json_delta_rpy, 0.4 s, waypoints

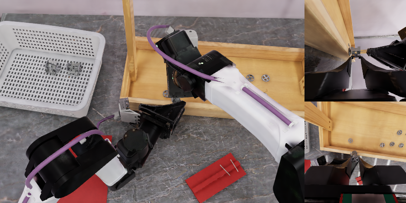R 397 -62 129, 56 5 -83, 11 -99 1, 24. L 371 -61 75, 90 -44 -3, 2 -2 100, 31. Camera -23 -3 841, 47 2 -88, 3 -100 0

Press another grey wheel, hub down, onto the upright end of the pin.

{"right": {"position": {"x": 2.3, "y": 2.4, "z": -0.3}, "rotation": {"roll": 0.4, "pitch": -0.5, "yaw": -0.3}, "grip": 0.00}, "left": {"grip": 0.00}}
